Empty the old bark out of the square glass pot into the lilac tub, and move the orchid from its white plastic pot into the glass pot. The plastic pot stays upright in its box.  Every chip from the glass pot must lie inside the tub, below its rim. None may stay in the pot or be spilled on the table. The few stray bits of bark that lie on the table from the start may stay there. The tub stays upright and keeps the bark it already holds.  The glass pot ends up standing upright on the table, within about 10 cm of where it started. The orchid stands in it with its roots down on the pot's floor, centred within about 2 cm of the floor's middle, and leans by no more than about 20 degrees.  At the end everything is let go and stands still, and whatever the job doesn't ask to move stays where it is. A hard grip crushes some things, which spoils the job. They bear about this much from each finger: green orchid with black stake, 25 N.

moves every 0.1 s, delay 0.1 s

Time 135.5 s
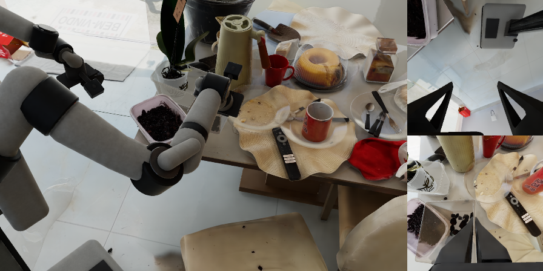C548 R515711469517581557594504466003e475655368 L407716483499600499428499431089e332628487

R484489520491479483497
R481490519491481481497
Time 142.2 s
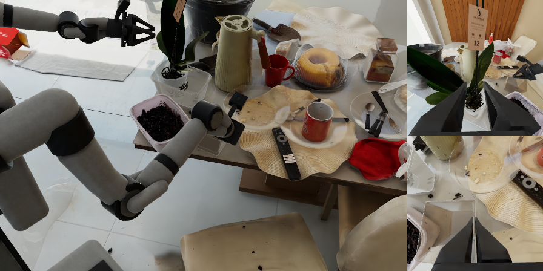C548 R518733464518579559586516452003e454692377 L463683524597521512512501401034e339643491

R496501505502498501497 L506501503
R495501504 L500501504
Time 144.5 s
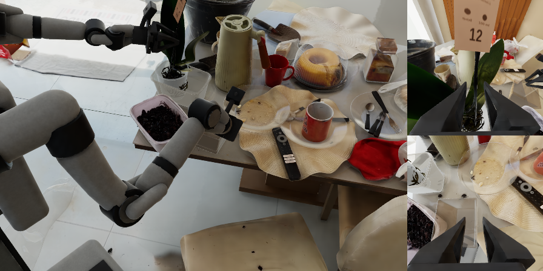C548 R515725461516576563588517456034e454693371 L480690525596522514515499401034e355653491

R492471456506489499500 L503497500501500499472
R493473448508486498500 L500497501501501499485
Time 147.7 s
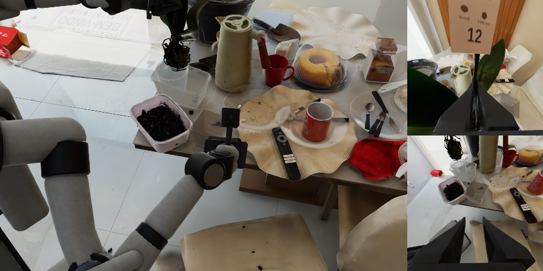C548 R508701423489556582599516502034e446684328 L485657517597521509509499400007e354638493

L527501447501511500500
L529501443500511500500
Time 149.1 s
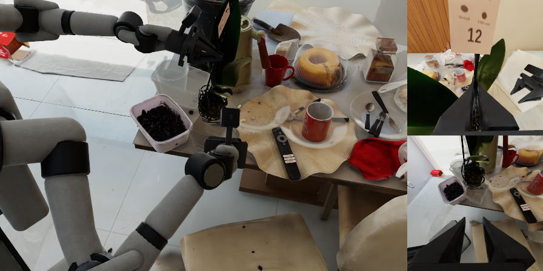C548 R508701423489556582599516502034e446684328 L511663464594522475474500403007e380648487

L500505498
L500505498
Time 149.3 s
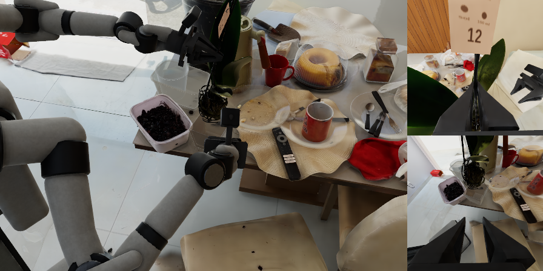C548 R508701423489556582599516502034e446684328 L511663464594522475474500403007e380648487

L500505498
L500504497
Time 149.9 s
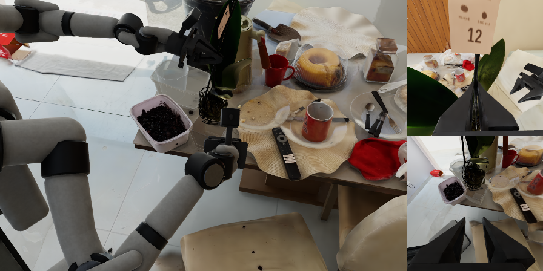C548 R508701423489556582599516502034e446684328 L511664464594522474474500404007e380648487

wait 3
L500509500
L500517500
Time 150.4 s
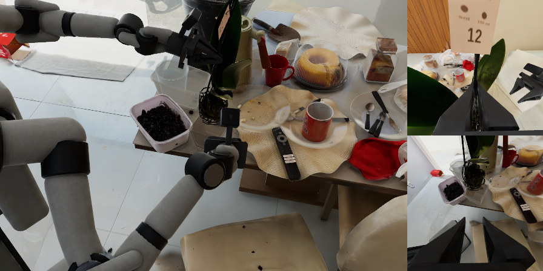C548 R508701423489556582599516502034e446684328 L511664463594521474473500404007e380649487

L500527500
L499534500
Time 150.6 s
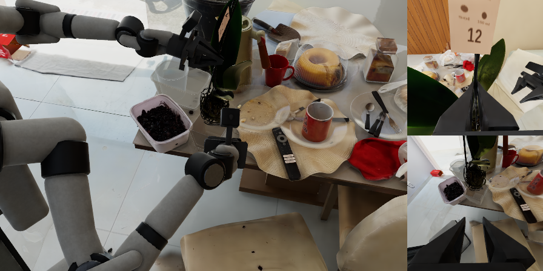C548 R508701423489556582599516502034e446684328 L512667464594521474474501404007e380650486

L499537500
L500534500
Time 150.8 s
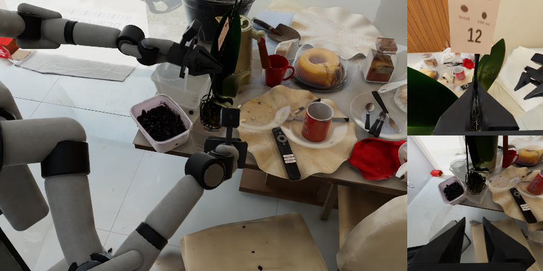C548 R508701423489556582599516502034e446684328 L511675464594521474473501404007e380653485

L500527500
L500519499
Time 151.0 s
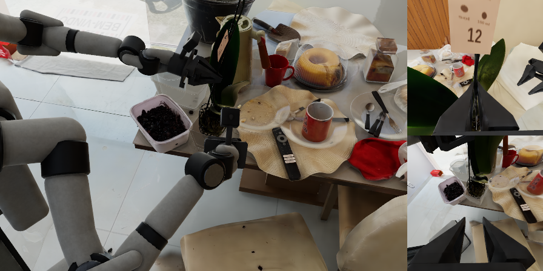C548 R508701423489556582599516502034e446684328 L511683464594522474474500403007e380657484

L501512498
L501510498
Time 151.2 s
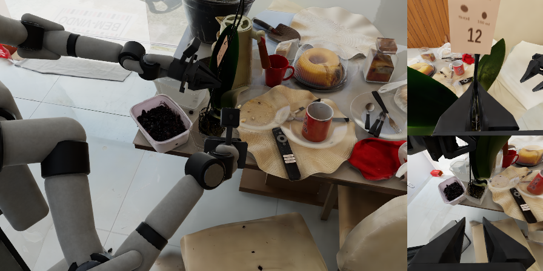C548 R508701423489556582599516502034e446684328 L511686464594522474474500403007e380659484

L500507498
L500506499
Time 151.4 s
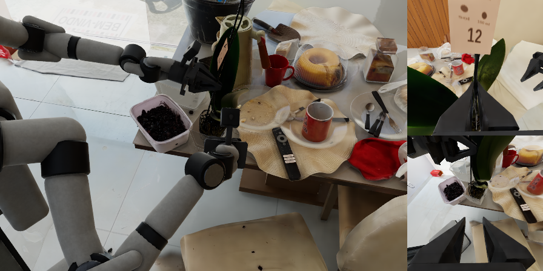C548 R508701423489556582599516502034e446684328 L511688464594522474474500404007e381660483

L500503500
hold
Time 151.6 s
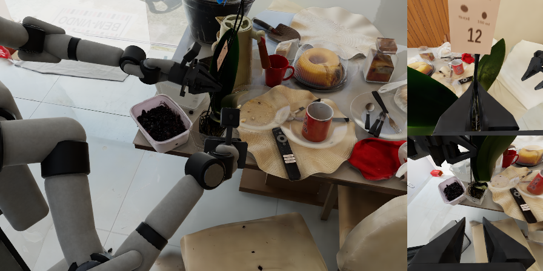C548 R508701423489556582599516502034e446684328 L511689464594522474474500404007e381660483

hold
hold
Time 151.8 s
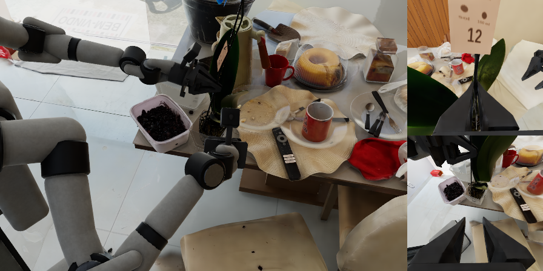C548 R508701423489556582599516502034e446684328 L511689464594522474474500404007e381660483

L500500499500501500534
L500500499500501500534
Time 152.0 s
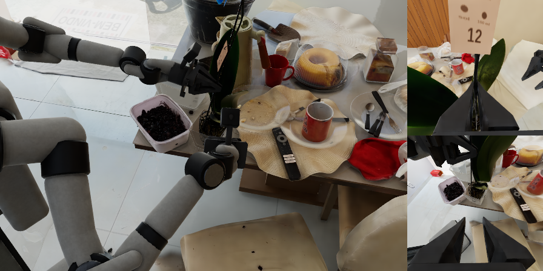C548 R508701423489556582599516502034e446684328 L511689463594521474473500404012e381661483

L500501501500500501523
L499502502500499501505
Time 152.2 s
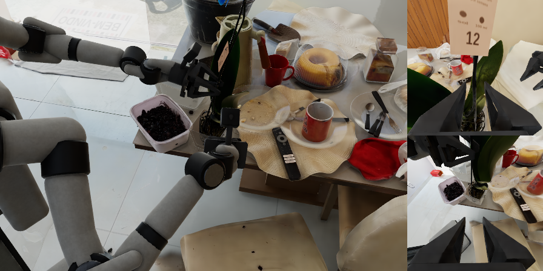C548 R508701423489556582599516502034e446684328 L511688463594521473473500404037e381661483

L499501503
L499501502
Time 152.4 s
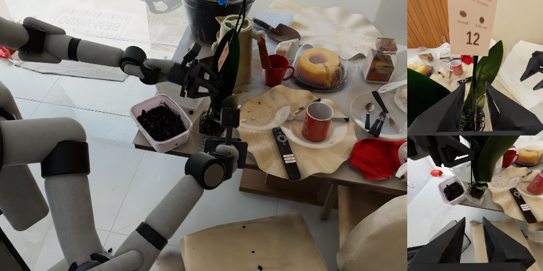C548 R508701423489556582599516502034e446684328 L511688463594521473473499404039e381661483

hold
L493499503
L487497505
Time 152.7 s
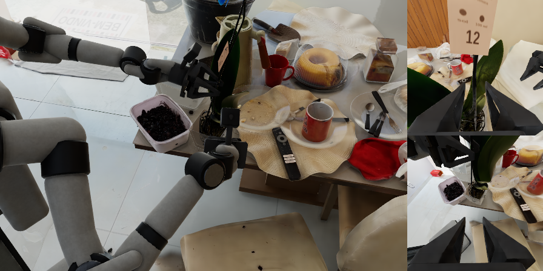C548 R508701423489556582599516502034e446684328 L511688463594521473473500404039e380660483

L475493509
L468489511
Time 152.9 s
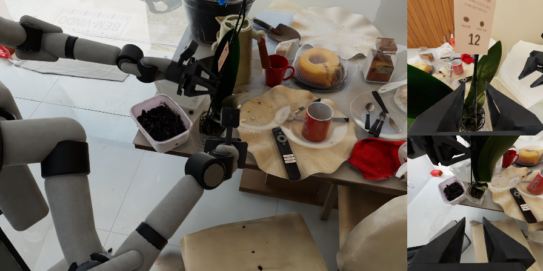C548 R508701423489556582599516502034e446684328 L508687464594521473473500404039e377659485

L462487512
L459487514
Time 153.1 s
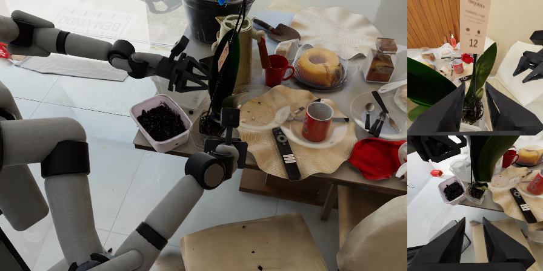C548 R508701423489556582599516502034e446684328 L501684466594521473472500404039e371657487

L464488512
L470489512
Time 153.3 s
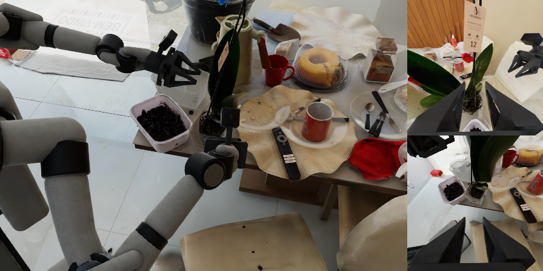C548 R508701423489556582599516502034e446684328 L494682468594521473472500404039e364653490

L483494507
L494498502
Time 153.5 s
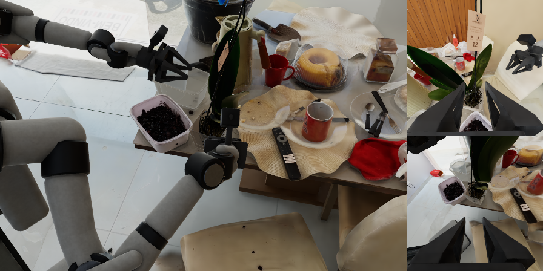C548 R508701423489556582599516502034e446684328 L489680470594522474473500404039e359651491

L499500498
L500500497
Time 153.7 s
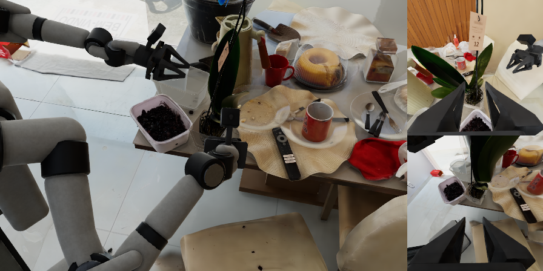C548 R508701423489556582599516502034e446684328 L488680471594522474473500404039e358650491

L500500497
L500500497
L500499498
hold
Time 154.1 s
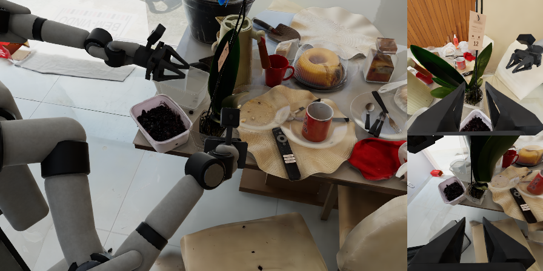C548 R508701423489556582599516502034e446684328 L488680471594522474473500404039e358650491

hold
hold
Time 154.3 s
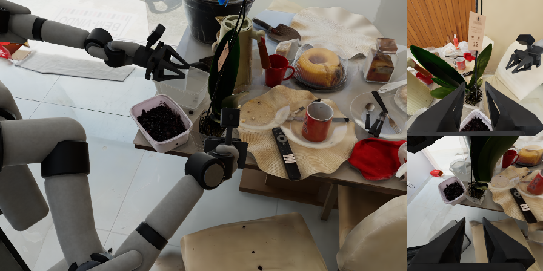C548 R508701423489556582599516502034e446684328 L488679471594522474473500404039e358650491

hold
hold
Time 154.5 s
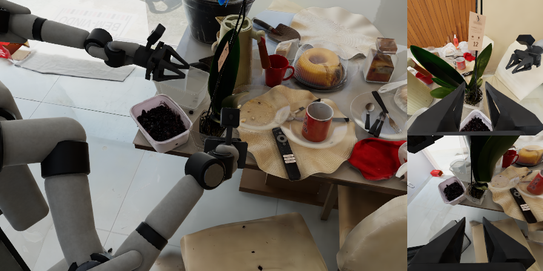C548 R508701423489556582599516502034e446684328 L488679471594522474473500404039e358650491

hold
hold
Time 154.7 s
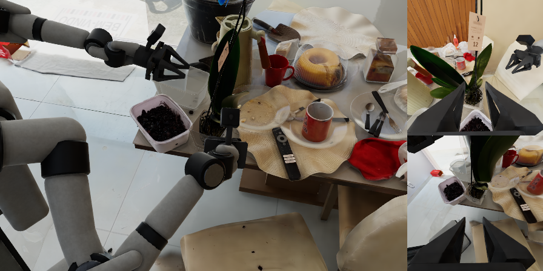C548 R508701423489556582599516502034e446684328 L488679471594522474473500404039e358650491

hold
hold
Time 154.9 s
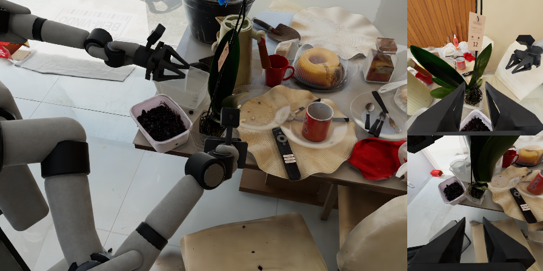C548 R508701423489556582599516502034e446684328 L488679471594522474473500404039e358650491

hold
hold
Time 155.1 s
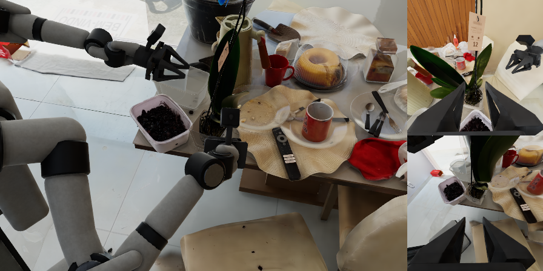C548 R508701423489556582599516502034e446684328 L488679471594522474473500404039e358650491

hold
hold
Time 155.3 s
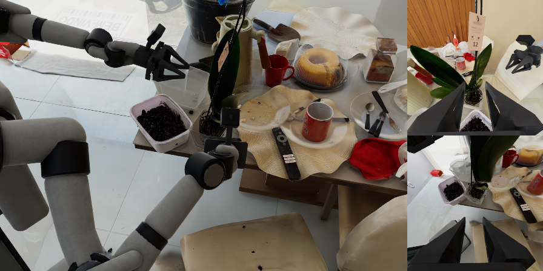C548 R508701423489556582599516502034e446684328 L488679471594522474473500404039e358650491

done
